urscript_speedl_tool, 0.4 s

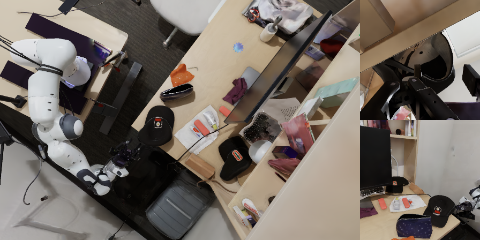R -256 1337 -57, 66 -24 71, -71 -50 49, 55. Camera 1360, 0 100 5, 100 0 0

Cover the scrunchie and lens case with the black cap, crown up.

speedl(in_tool([0.000, 0.000, 0.000, 0.01, -0.01, -0.01]), a=5)
rq_move(2)
